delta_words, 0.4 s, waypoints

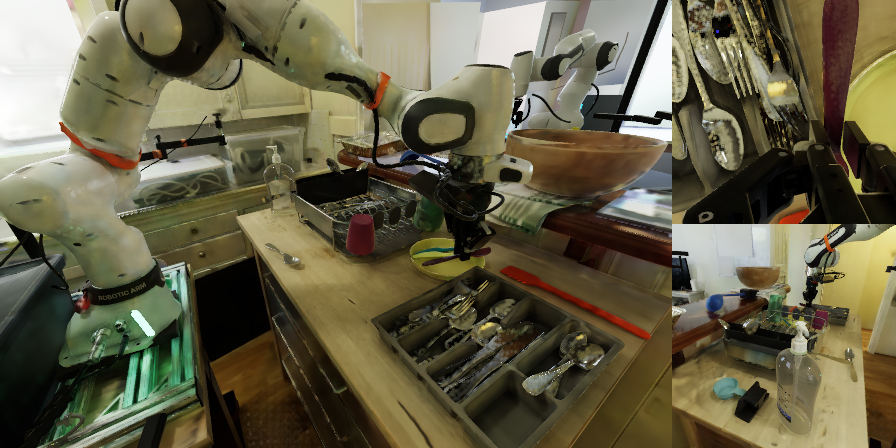R 250 320 490, 4 100 3, -20 -2 98, 15. Camera 425, -3 44 90, 100 6 0

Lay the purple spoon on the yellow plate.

R right 22 down 22 away 63 tipnear 1 cw 14 tipleft 4 close 15
